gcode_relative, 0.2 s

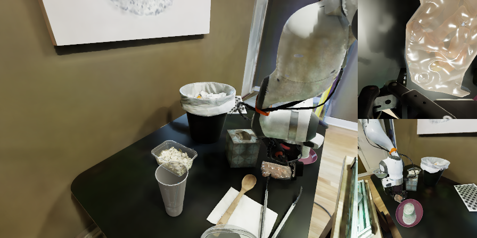R 268 -95 5, -11 -7 -99, 63 -78 -2, 89. Camera 209 603 553, 63 -63 -46, -72 -69 -3

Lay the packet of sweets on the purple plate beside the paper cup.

G91 G1 X-0.3 Y-0.4 Z-1.6 A0.0 B0.0 C0.0 S88.2
